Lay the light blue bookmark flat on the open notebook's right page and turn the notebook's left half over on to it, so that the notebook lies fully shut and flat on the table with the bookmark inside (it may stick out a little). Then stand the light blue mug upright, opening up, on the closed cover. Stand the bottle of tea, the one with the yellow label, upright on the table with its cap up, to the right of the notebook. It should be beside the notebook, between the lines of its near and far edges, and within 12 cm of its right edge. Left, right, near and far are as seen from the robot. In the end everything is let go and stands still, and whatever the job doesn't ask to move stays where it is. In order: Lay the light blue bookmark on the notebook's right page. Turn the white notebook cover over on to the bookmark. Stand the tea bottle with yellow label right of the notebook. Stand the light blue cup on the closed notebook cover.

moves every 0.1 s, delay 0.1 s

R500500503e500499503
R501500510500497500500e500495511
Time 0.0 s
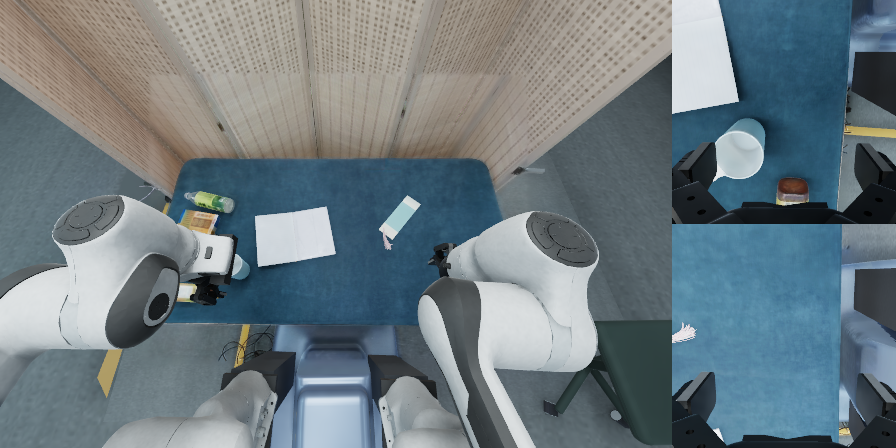C568 R558644270498600499492499400085e552559153 L431643275501600498500498400085e428559158

R502500522500493500500e501489525
R503502538500488500500e502482543
R505507553499484500500e503477562
R507514567499480499500e504475581
R508523579498477499500e504476598
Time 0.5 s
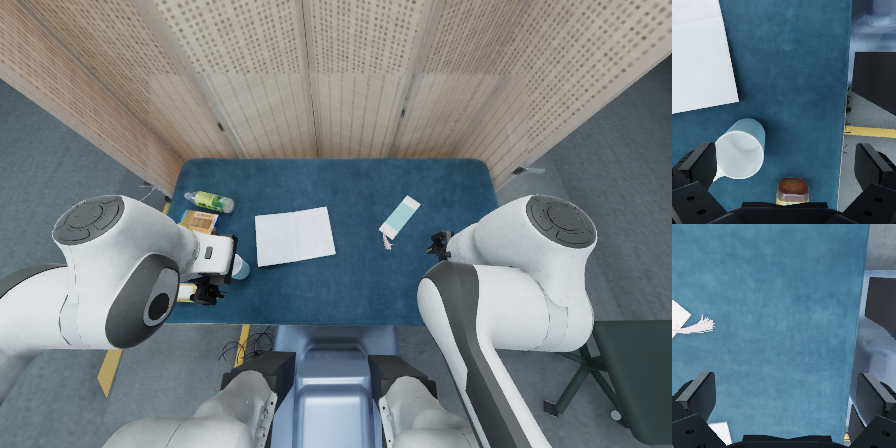C568 R558643279498600502503502400085e552556161 L431643275501600498500498400085e428559158

R509533588497475499500e505482611
R511543594497473499500e506491620
R512554597497472499500e507502625
R513564597497471499500e507513626
R513573594497471498500e507525623
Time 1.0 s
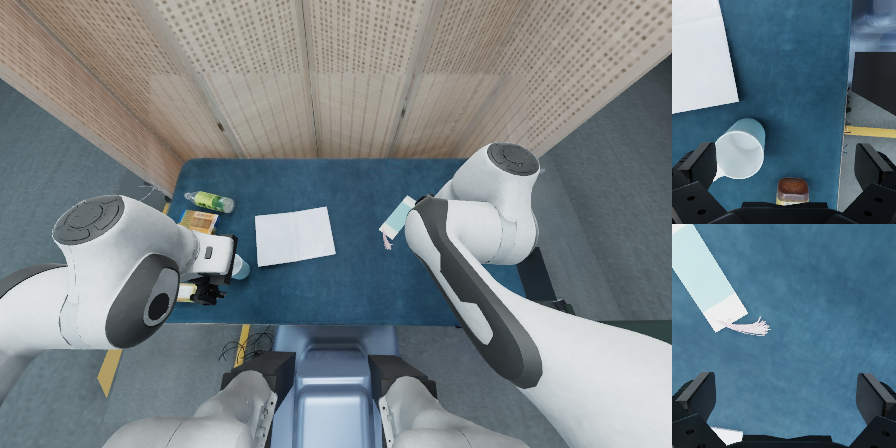C568 R560654308499600502534503406085e554551194 L431643275501600498500498400085e428559158

R513579588497472498500e508536616
R512583580498473498500e508543606
R512582571499475499500e507548594
R510578560499477499500e507549580
R509568550499481499500e506547566
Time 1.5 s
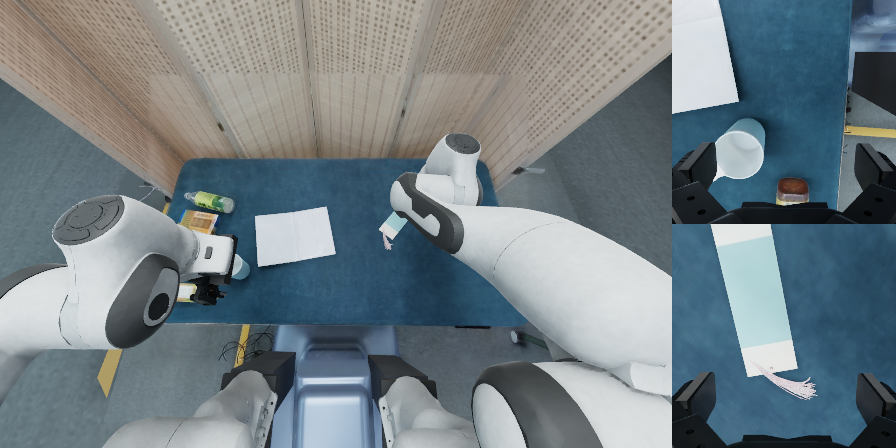C568 R564681335500600500563500422085e556561229 L431643275501600498500498400085e428559158

R508555539500485500500e506540550
R506538529500489500500e505530535
R505522519500493500500e504519521
R504510513501495500500
R503504509501497500500
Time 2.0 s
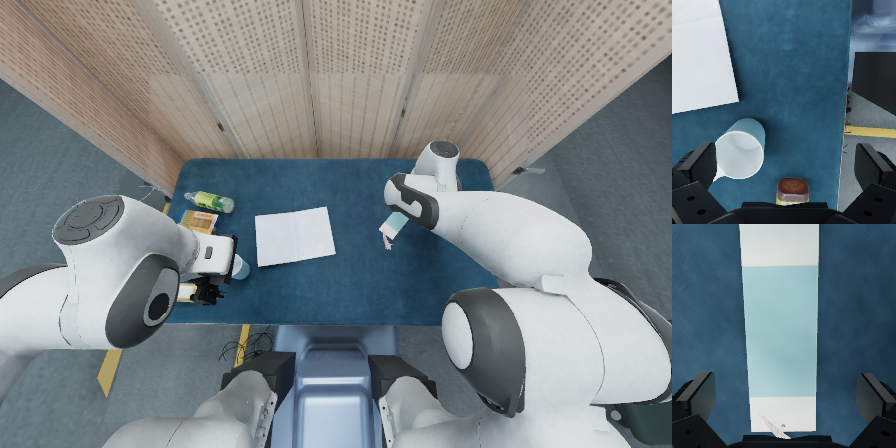C568 R565698345500600499574500433085e558572245 L431643275501600498500498400085e428559158

R503502506
R503503504
R503504503
R502505502
R501505502
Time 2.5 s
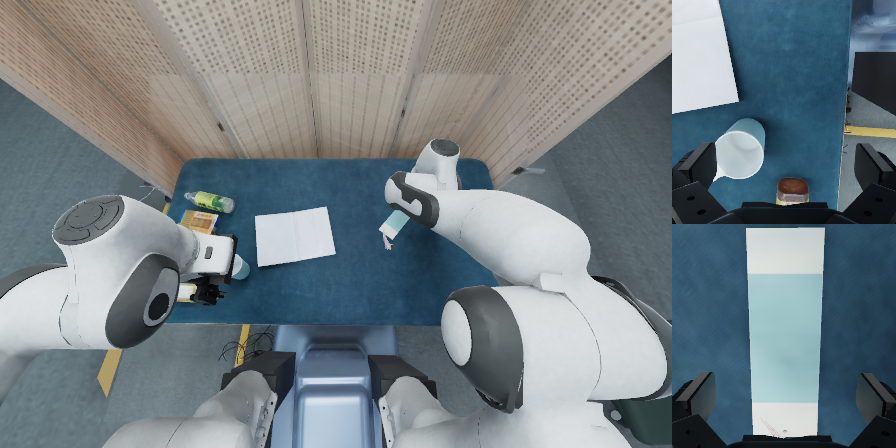C568 R566698346500600500575500434085e558573246 L431643275501600498500498400085e428559158

R500504502
R500502502
hold
hold
hold
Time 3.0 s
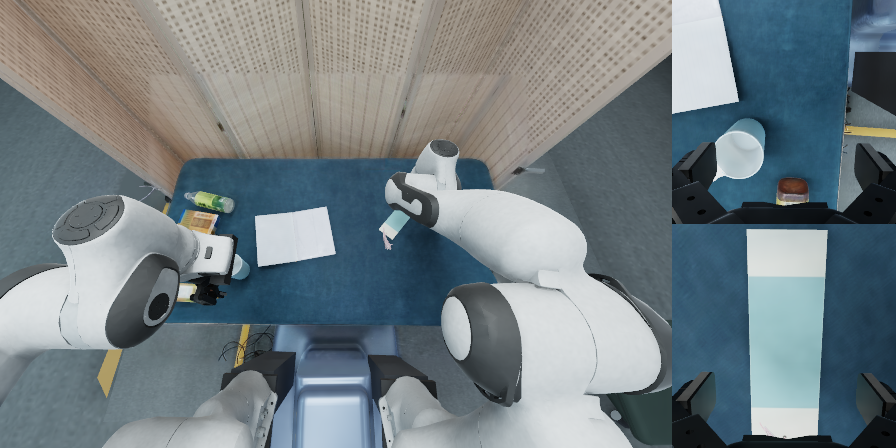C568 R566699347500600500575500434085e558574247 L431643275501600498500498400085e428559158

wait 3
R500511499500500500495
R500522499500500500495
R500533499
R500539499
R500537499
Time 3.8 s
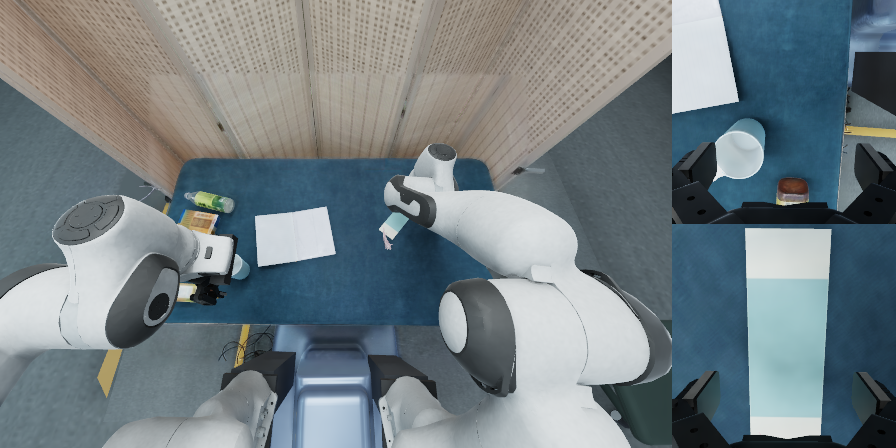C568 R566704347500600500575500434080e558576249 L431643275501600498500498400085e428559158

R500531500
R500521501
R500515503
R500512503
R500510503
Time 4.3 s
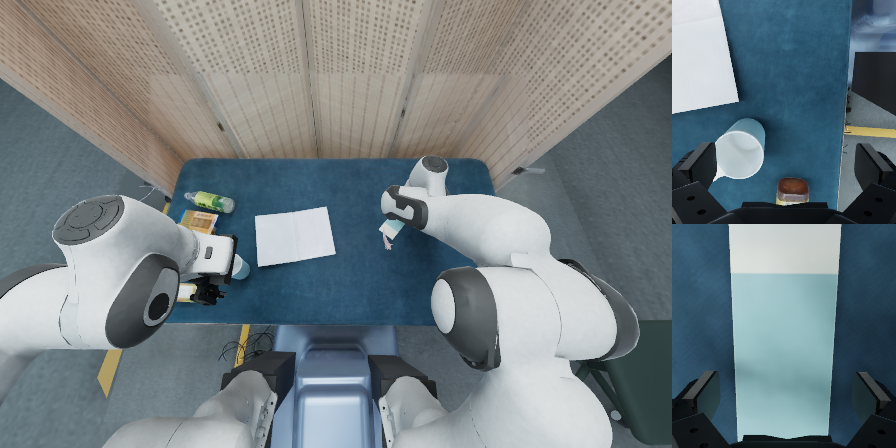C568 R566715346500600500575500434080e559581253 L431643275501600498500498400085e428559158

R501511503
R501511502
R501511502
R500511502
R500508502
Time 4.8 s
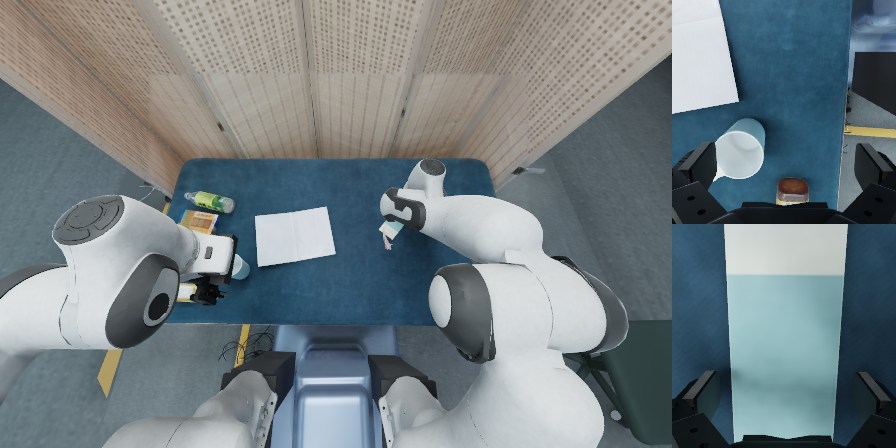C568 R566718346500600500575500434080e559583254 L431643275501600498500498400085e428559158

R500505502
R501502502
R501501502
R501500502
hold
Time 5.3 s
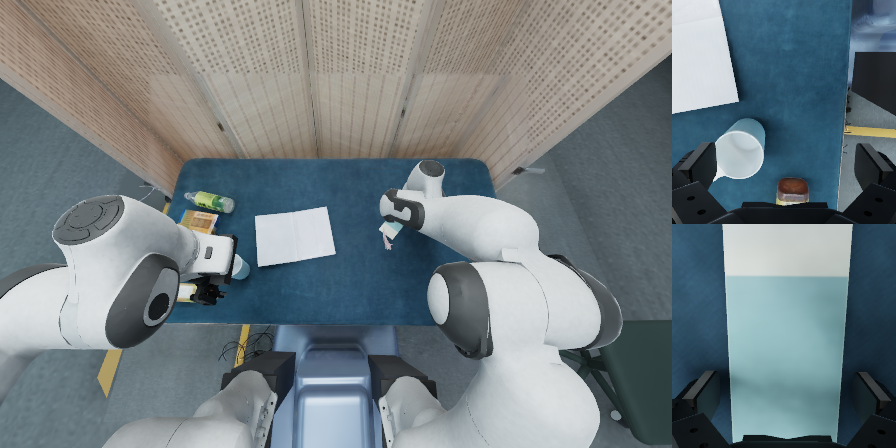C568 R566720347500600500575500434080e559584255 L431643275501600498500498400085e428559158

hold
hold
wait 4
R500500500500500500460
R500500500500500500460
R500500500500500500460
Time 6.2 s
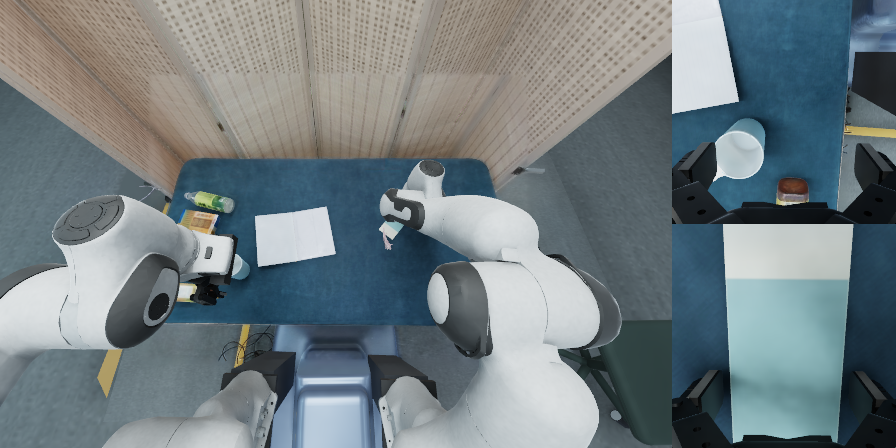C568 R566719347500600500575500434071e559584255 L431643275501600498500498400085e428559158

R499503498499501500460
R499504496499501500460
R499503497499501500460
R499503497499501500460
R499503497
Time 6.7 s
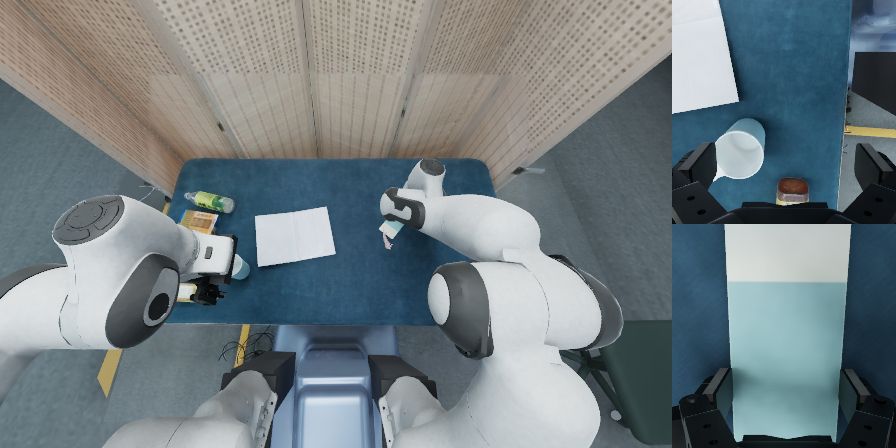C568 R566719348500600500576500434063e559584255 L431643275501600498500498400085e428559158

R499503497
R499503497
R499503497
R497491496
R494480496
R490464495
R487448495
R486441494
R487441492
R490456490
R494471488
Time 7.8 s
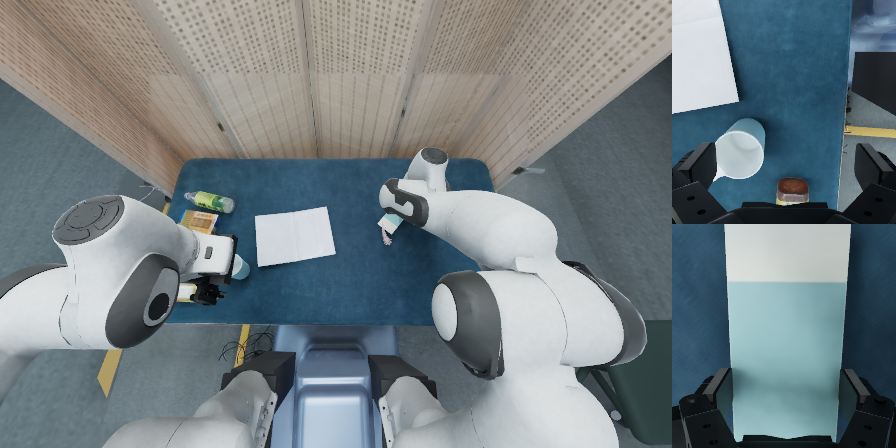C568 R563707349499600501576501435063e558579251 L431643275501600498500498400085e428559158

R496484487
R497490488
R497490489
R497489491
R498488492
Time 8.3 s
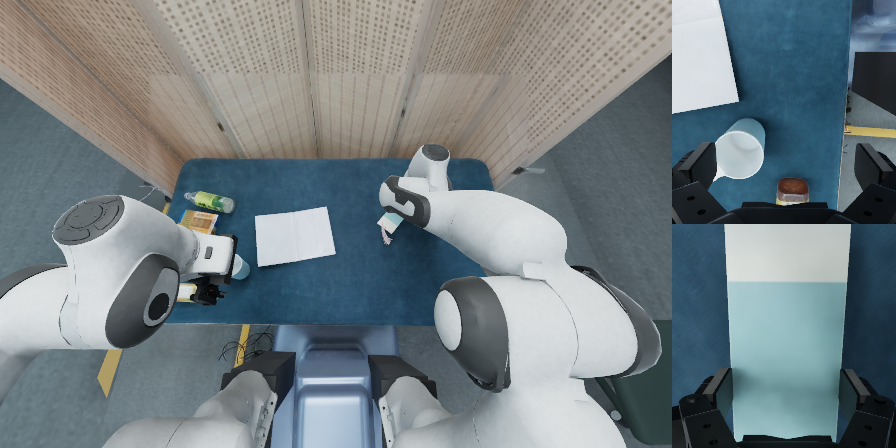C568 R562704348499600500575501434063e557576249 L431643275501600498500498400085e428559158

R498489494
R500492496
R501497497
R502501499
R502503500
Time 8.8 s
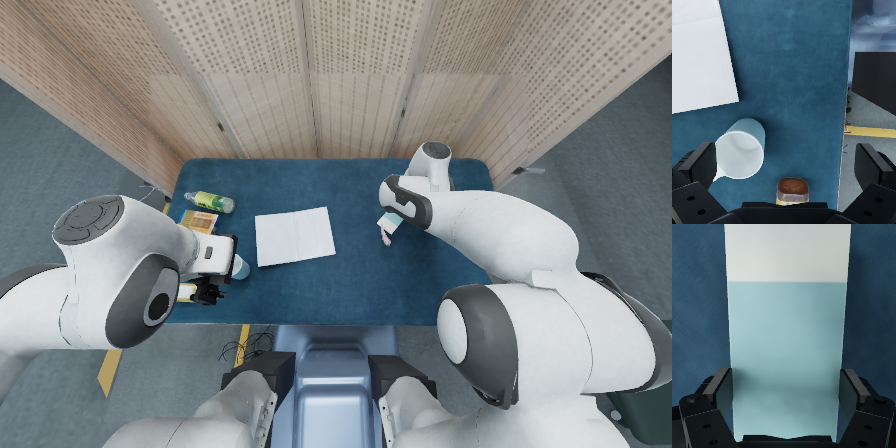C568 R561700346499600500575500434063e557574247 L431643275501600498500498400085e428559158

R502503502
R501503503
R500502503
R500502503
R500502503
R500502503
R500502503
R500502503
R500502503
R500502504
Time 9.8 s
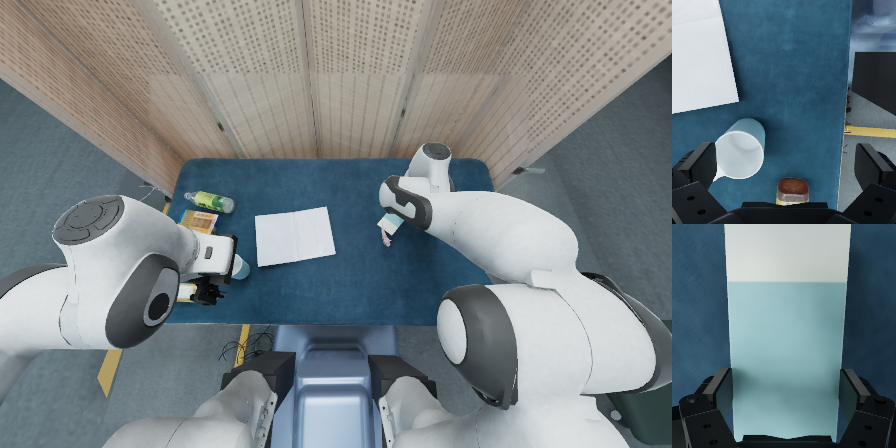C568 R562701345500600499575500434064e557574247 L431643275501600498500498400085e428559158

R500501504
R500500504
R500500503
R500500502
hold
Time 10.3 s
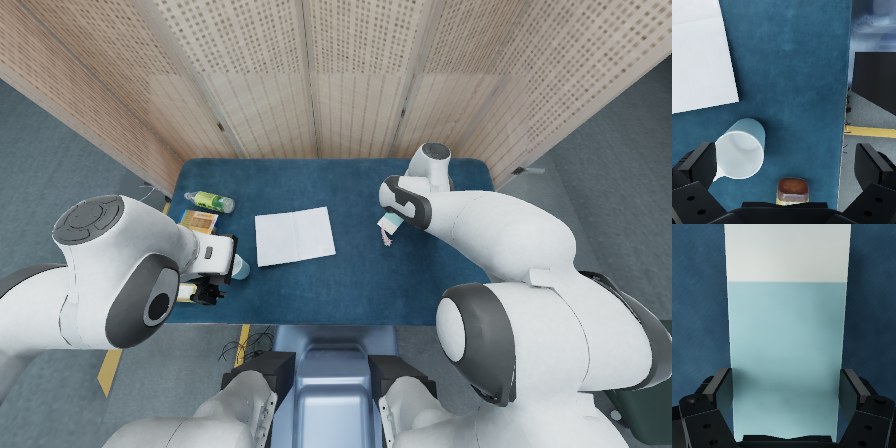C568 R562701346500600499575500434064e557574247 L431643275501600498500498400085e428559158

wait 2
R489495503500497500490e496499499
R460480509500489500490e485496497
R416459514500477500490e471493492
R369435512499466500490e456489485
R392443504498472500490e464489485
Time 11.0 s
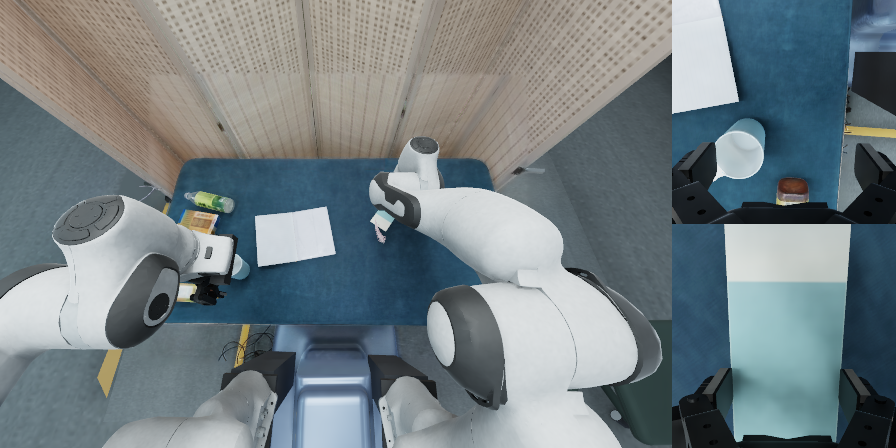C568 R549696351500600501583501443063e552574247 L431643275501600498500498400085e428559158

R372428491498467500490e460486478
R363417473498461500490e460484472
R402435475497470499490e473487477
R390427461498467499490e471487473
R392427449497465499490e473487472
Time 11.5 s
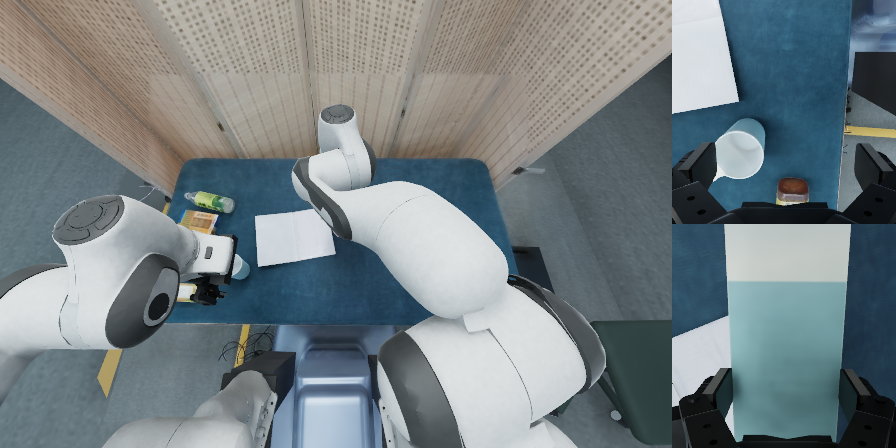C568 R496671348500600502598501482064e536571240 L431643275501600498500498400085e428559158

R426446459497474499490e482491479
R432449456497476499490e485491479
R457462464497481499490e491493485
R480475476497487499490e497495491
R496486486497493499490
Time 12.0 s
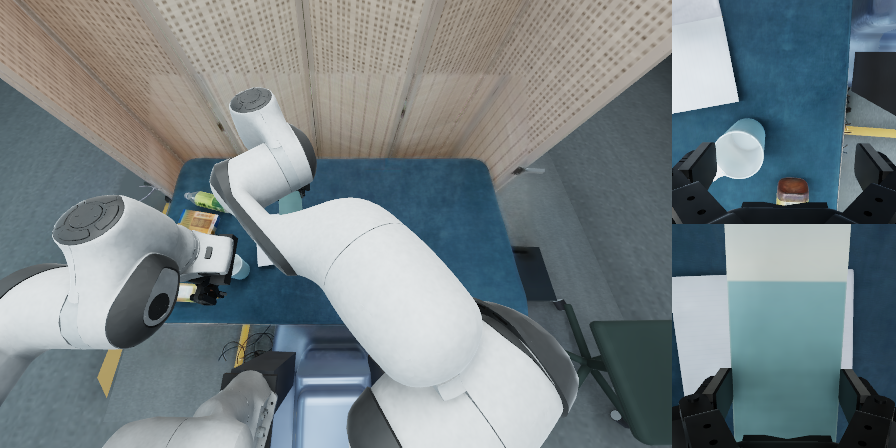C568 R464652334499600502599500513064e527568233 L431643275501600498500498400085e428559158

R507493492497496499490
R510495494497497499490
R509496494497497499490
R508496494497498499490
R506495494
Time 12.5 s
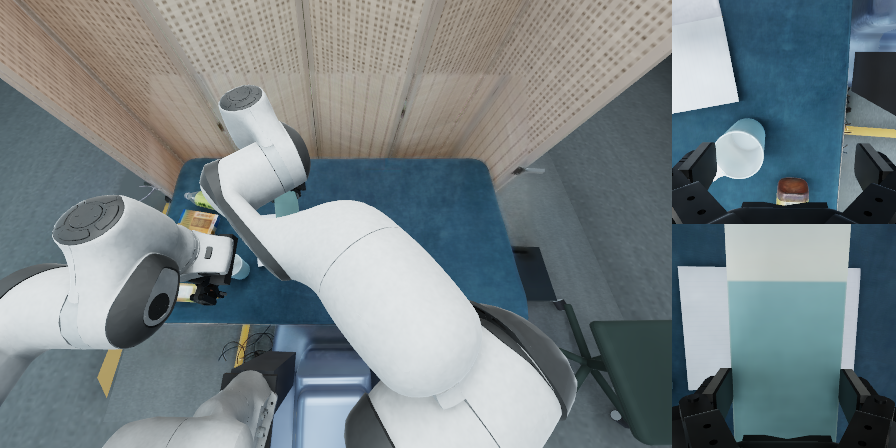C568 R463650333500600501599500517064e527568232 L431643275501600498500498400085e428559158

R503495495
R501495496
R499497497
R499499498
R499501499
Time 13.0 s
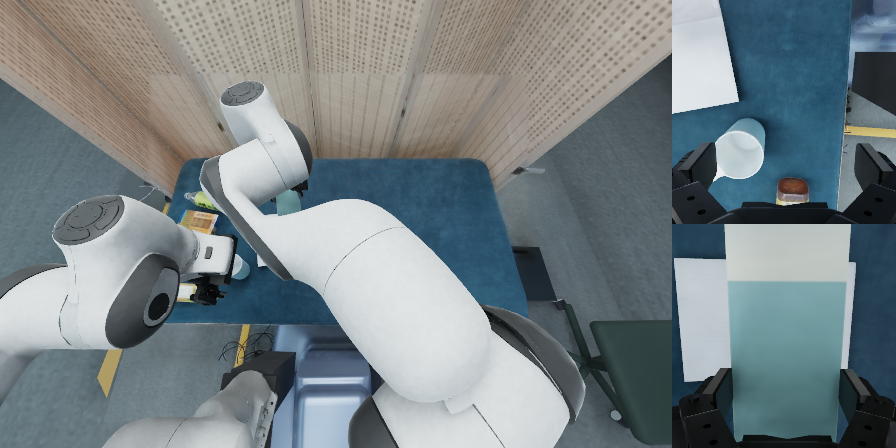C568 R464649332501600500598499518064e527567231 L431643275501600498500498400085e428559158

R500502499
R500502500
R500502500
R500502499
R500502499
R499502499
R499502500
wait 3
R505510501
R511519501
R518530502
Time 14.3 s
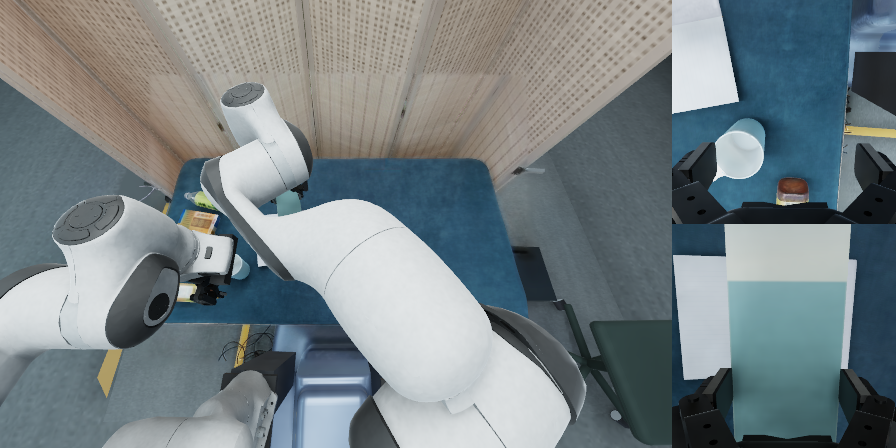C568 R465650331501600499598499518064e528567231 L431643275501600498500498400085e428559158

R523538504
R523536504
R523537504
R522538504
R520537504
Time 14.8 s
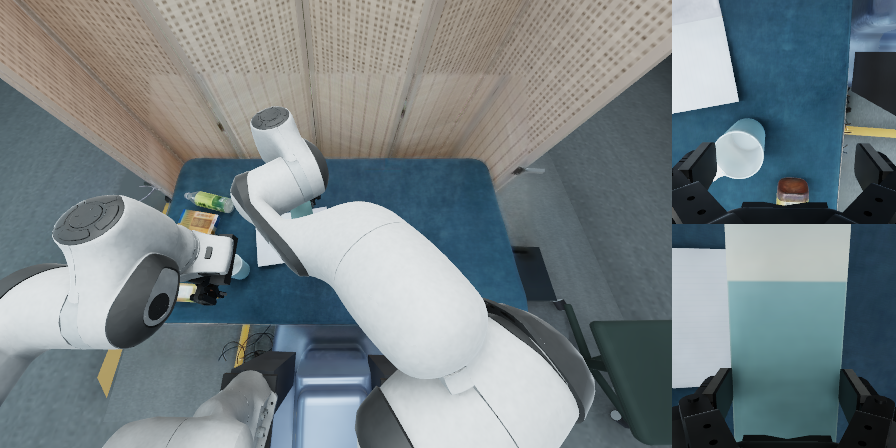C568 R473663332502600498598499517064e529567233 L431643275501600498500498400085e428559158

R517540504
R513543504502500502490
R510543504
R506545504
R502547505
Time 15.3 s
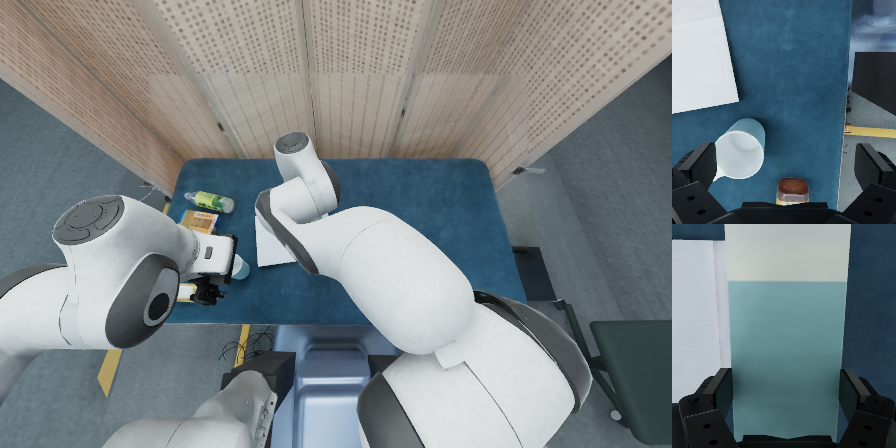C568 R479678331501600498599499517064e530569235 L431643275501600498500498400085e428559158

R500545506
R498546506
R497547506
R497545507
R496544507
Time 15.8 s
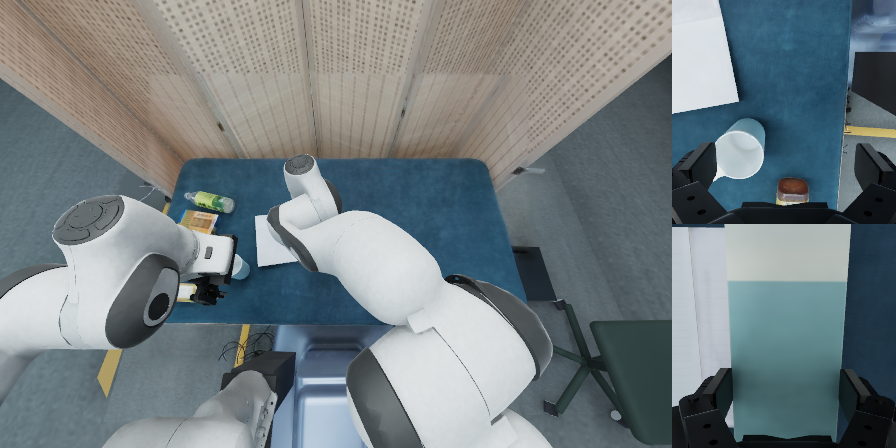C568 R480695331501600498599499517064e527574240 L431643275501600498500498400085e428559158

R496540507
R496535507
R496528507
R495523508
R495518509
